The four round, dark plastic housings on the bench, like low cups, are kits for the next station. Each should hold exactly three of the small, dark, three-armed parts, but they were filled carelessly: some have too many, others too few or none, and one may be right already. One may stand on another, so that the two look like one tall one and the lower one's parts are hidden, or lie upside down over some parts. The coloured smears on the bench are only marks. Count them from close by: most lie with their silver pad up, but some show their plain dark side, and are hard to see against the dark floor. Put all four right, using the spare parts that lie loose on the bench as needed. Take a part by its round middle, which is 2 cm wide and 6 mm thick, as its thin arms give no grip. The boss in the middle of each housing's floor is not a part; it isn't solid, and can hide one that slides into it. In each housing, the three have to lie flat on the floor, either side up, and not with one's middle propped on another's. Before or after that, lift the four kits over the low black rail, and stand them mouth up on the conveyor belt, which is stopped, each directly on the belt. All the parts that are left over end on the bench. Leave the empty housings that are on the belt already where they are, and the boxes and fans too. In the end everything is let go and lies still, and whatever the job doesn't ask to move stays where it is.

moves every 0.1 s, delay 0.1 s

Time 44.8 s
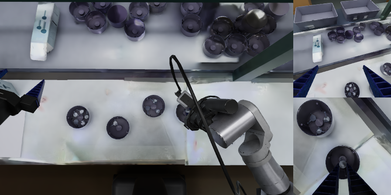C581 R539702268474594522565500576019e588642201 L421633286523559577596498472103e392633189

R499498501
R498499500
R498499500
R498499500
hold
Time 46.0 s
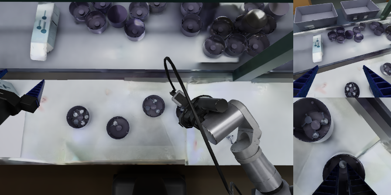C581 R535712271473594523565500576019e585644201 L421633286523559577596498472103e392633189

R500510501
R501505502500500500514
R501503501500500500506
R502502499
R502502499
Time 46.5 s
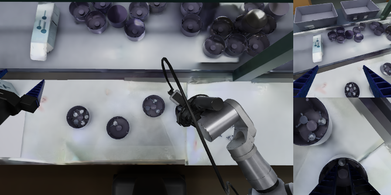C581 R534714272473594523565500576024e583644202 L421633286523559577596498472103e392633189

R502502499
R502502499
R502502499
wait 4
R504487497
R507474494
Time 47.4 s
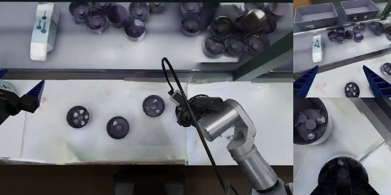C581 R535714271474594522565500576024e584644201 L421633286523559577596498472103e392633189

R515464492501508500500
R523464487501515500500
R533478484501525500507
R538491483502534500508
R540498480501537500505
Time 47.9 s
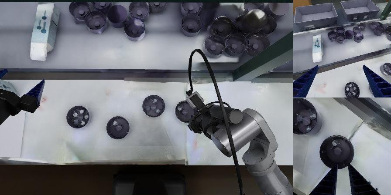C581 R550702263484594529588500547030e591643192 L421633286523559577596498472103e392633189

R540497480501537501500
R538497482501536501500e507500471
R536497482501534500500e507499476
R527497488501524499500
R517498492501516500500
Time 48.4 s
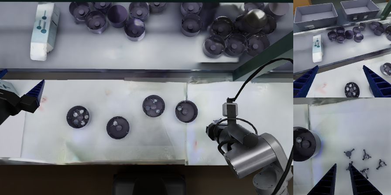C581 R569702253505594533599499488031e593645178 L421633286523559577596498472103e392633189

R507497497501508501500
R501497499e504497500
R498497502e505497502
R499498502
R498498502
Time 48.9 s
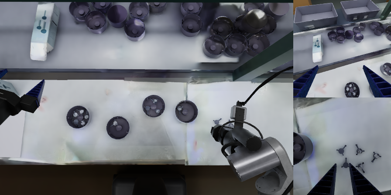C581 R571702252507594533598500481031e593645176 L421633286523559577596498472103e392633189

R498498502
R498498502
hold
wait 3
R501517506
R501534512
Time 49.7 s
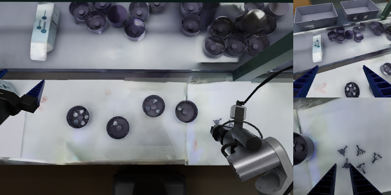C581 R570702254506594535598501482031e593645176 L421633286523559577596498472103e392633189

R504538509
R503530507
R503518504
R502511501
R502506500499500499480
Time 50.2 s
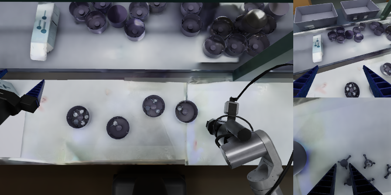C581 R571714258506594534598501482031e590647178 L421633286523559577596498472103e392633189

R502504499499500499480
R502503499499500500488
R502503498499500500493
R502502498499500500493
R502502498500501500493
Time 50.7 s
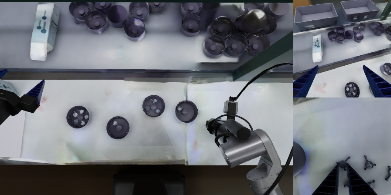C581 R571715258506594534598500482019e590647178 L421633286523559577596498472103e392633189

R502502499
R502502498
R502502498
R502502498
R502502498
R501502498
R501502498
R502502498
R502502498
R501490494
R500477489
R491464492500501500490
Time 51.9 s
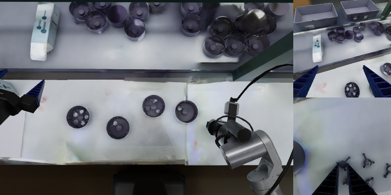C581 R571711256506594533598500481019e589647180 L421633286523559577596498472103e392633189

R483459495501503500490
R461473512502508500490
R445489527501512500490e464511547
R438498529500511501490e458507551
R448499528500511499490
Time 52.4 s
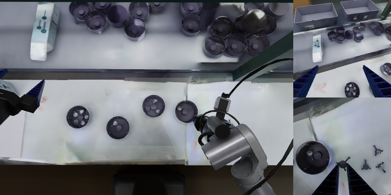C581 R552701263512594532594500465019e580649191 L421633286523559577596498472103e392633189

R461501519500508500490
R474501513500505500490
R490501505e496495513
R496500501e504495508
R502500501
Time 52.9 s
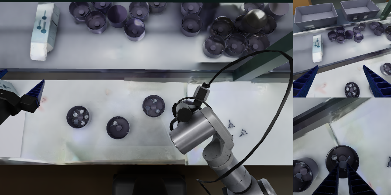C581 R540701268515594531590500457019e569649202 L421633286523559577596498472103e392633189

hold
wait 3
R502515505500505500490
R503530511500510500490
R504532509499507500490
R504526507e504496506
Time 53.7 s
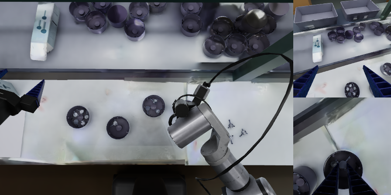C581 R541710272517594530586501449019e569649203 L421633286523559577596498472103e392633189

R504516504e508495507
R504509503
R501504501500499499514
R501501500500500500506
R500501500
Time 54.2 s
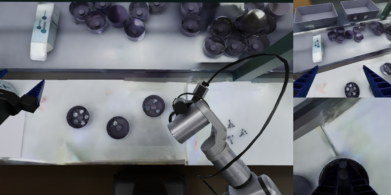C581 R542714273517594530586500449027e570648205 L421633286523559577596498472103e392633189

Re504497503
Re504497503
hold
hold
hold
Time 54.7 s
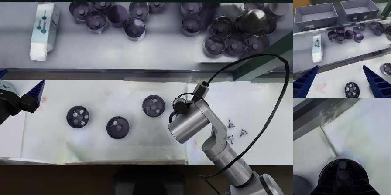C581 R542715273517594530586500449025e571647205 L421633286523559577596498472103e392633189

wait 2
R498487496
R496474492
R501465483501503500500
R511464475501508500500
R531479463501515501507e529500479
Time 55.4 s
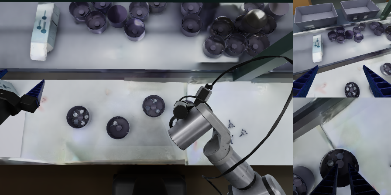C581 R544703266520594527583499444025e576646202 L421633286523559577596498472103e392633189

R545492458501520501507e551489477
R551498454500520500500
R546498457500517500500
R533499467500513500500e531488475
R523498479500509500500e524487486
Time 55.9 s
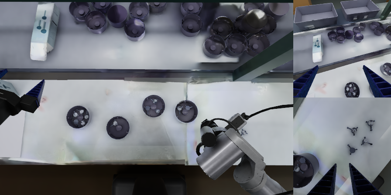C581 R566701245528594520559499419031e592643191 L421633286523559577596498472103e392633189

R508498491500503500500
R502499497
R498499500
R498499500
R498499500
R498499500
hold
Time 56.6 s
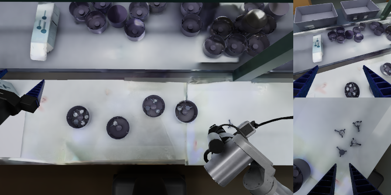C581 R569701243529594519557499418031e597640188 L421633286523559577596498472103e392633189

hold
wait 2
R504517503
R509534507
R513536503
R512529502
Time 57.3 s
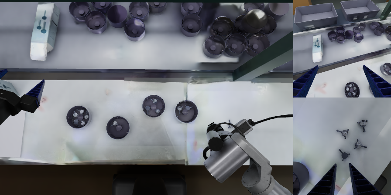C581 R570710245528594520557501418031e597640187 L421633286523559577596498472103e392633189

R508518501e505496502
R506511499e506494504
R504504501500500500480
R503503500500501500480
R503502500500501499488
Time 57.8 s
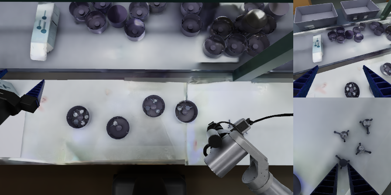C581 R572715246527594520557501418019e598640187 L421633286523559577596498472103e392633189

R503501499499501499493
R503501499499500500493
R503502499499500500493
R502501499
R502501499
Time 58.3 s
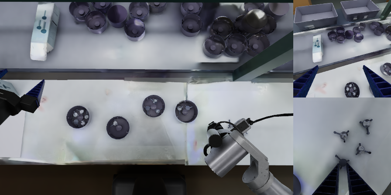C581 R572715246528594520557501418019e598640188 L421633286523559577596498472103e392633189

R502501500
R502501500
R502501499
R502501499
R502501499
R502501499
R502501499
R502501499
R497486496
R493471493
R477462504501509500490
R467462515502517500490
R454477532502528501504e478473581
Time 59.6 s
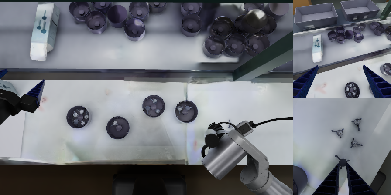C581 R564703245529595514544500410019e592638197 L421633286523559577596498472103e392633189

R456491543501536498500
R454497547501539498490
R455498542500538499490
R469499531500529499504
R479499521500520500500e468484522
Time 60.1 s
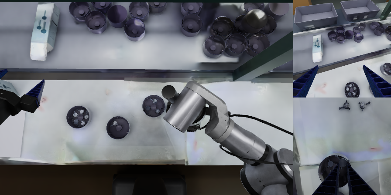C581 R542701265533594494482500402019e573631225 L421633286523559577596498472103e392633189

R491499511500510500490e487486514
R498497506
R500499500500500499504
hold
R500499501500500500490
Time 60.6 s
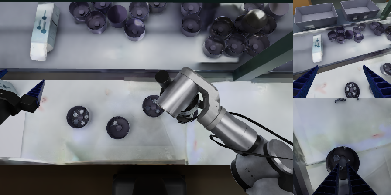C581 R540701268533594491473500404019e567627229 L421633286523559577596498472103e392633189

R500499501
R500499500500500500504
hold
R505514499500500500490
R510529498
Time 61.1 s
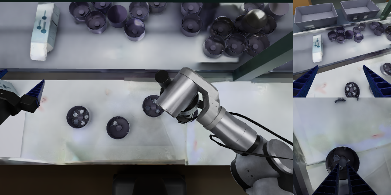C581 R540703268532594492473501404019e567628229 L421633286523559577596498472103e392633189

R513533495499500499504
R511527495e504502498
R506517497500500500490e504497501
R507509500
R503504501500500500514
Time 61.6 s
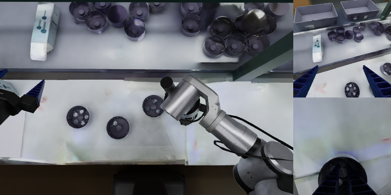C581 R544714267533594491473500404019e569629227 L421633286523559577596498472103e392633189

R501502500500500500506
hold
hold
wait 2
R496487500
R491474502
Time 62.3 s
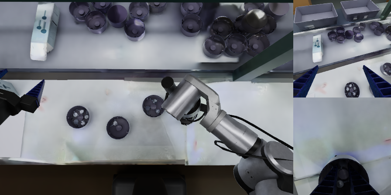C581 R545713266533594490473500404024e568628228 L421633286523559577596498472103e392633189

R486466505501493497500
R485465505502487494500
R487479501503475490540e490482514
R492492500503467486540e490484512
R497499498503463484540
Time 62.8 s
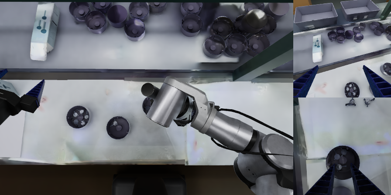C581 R539701267547588506504504400057e565623233 L421633286523559577596498472103e392633189

R496498499504464484540
R495499497504466485535
R494499497503467486519e489489507
R496499498502475489506e490486509
R497498500502483492500
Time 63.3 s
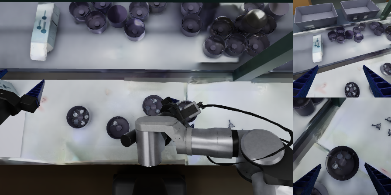C581 R538701267555574540558501419103e560620235 L421633286523559577596498472103e392633189

R498499500501492497500
R498500499
hold
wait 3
R502511503
R506523505
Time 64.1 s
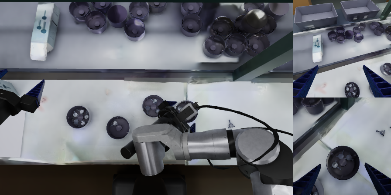C581 R537702268553572545564501423103e559619236 L421633286523559577596498472103e392633189

R510526504
R509522504e495503499
R506513503500501499471e494498501
R505505503500501499471
R502501501500501500483
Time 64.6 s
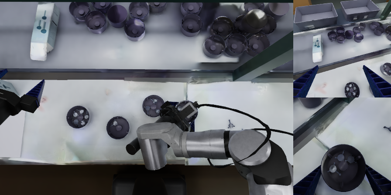C581 R540711269553572544564500423086e558620235 L421633286523559577596498472103e392633189

R502501501500500500489
R501490500500500500489
R501479500500501500489
R499484500
R499495501e498493504
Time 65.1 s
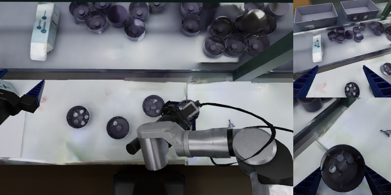C581 R540706269554572544564500423086e559618236 L421633286523559577596498472103e392633189

Re497495502
hold
hold
hold
R499499512500493500490
R497498526500487500490
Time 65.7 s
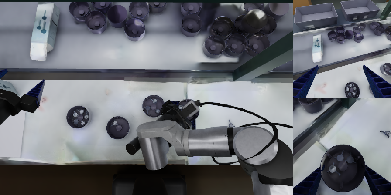C581 R540706271551573546566500425086e560615237 L421633286523559577596498472103e392633189

R498496547501479499490
R497496560501473499490
R500494568501472499490
R500494569501471500490e527494497
R500493570502471500490e526499495
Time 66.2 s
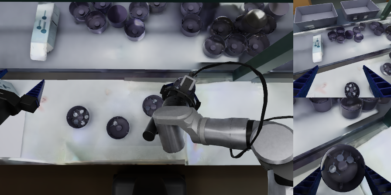C581 R536704300523572565594499467086e566609239 L421633286523559577596498472103e392633189

R502496567501472501490
R500501563501474500490
R505504561502478499490
R504516539501487499490e482522496
R507521523502495499490e481529492
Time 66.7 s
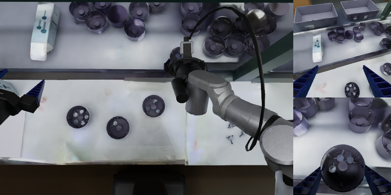C581 R534706326494573568600500509086e568610238 L421633286523559577596498472103e392633189

R505523505
R505513503
R505506503501501500514
R503503501500501500513
R504500502500501500510
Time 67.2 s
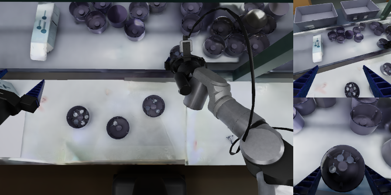C581 R535714329491572569599501512097e563618236 L421633286523559577596498472103e392633189

R503500502
R503499502
R502499501
hold
hold
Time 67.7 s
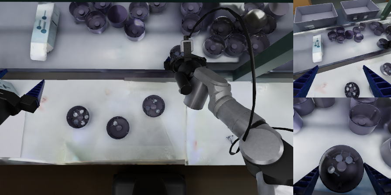C581 R536714329492572569599501511098e564617236 L421633286523559577596498472103e393634188

hold
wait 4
R501485495 L502514495497499501460
R501471489 L505529491494499501460
R506458477498500500500 L510550484490499502460
R509454464495501501500 L511563479487498503460
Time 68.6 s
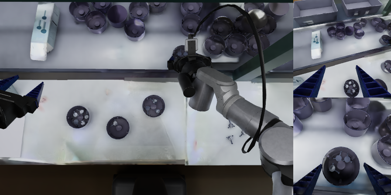C581 R539704324494573568600499509098e575609235 L422644283520565573597499474059e394636186

R526461454492504501500 L514570476485498503465
R533472445489505501500e551470480 L514570476485498503481
R539479444488506500500e547475475 L515571476485498503495
R537479446488506501500 L514572476485498503500
R527484460491504500500 L514569476486498503500
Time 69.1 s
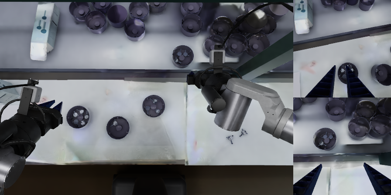C581 R559689298501584554600500498098e597593228 L428679272512583555598499479025e401643179

R517488475495502500500 L513566477486498503500
R505495487 L510549483490498502500
R502499495 L507533489493499501500
R498500498 L503515495497499500500
R498500499 L502505498
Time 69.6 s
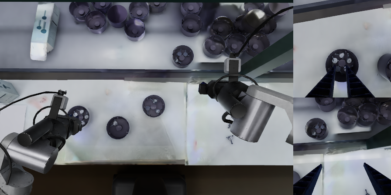C581 R563686292502587550600500496098e603587223 L432701264508591541598500482025e406647177

hold
hold
hold
L501516505
L503532511
L503535509
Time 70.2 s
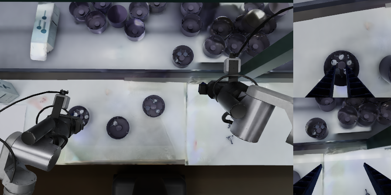C581 R563686292502587550600500496098e603587223 L432705266508590542598500482025e407648178

L502527508
L501516505
L501509503
L501504502500501500486
L500502501500501501486
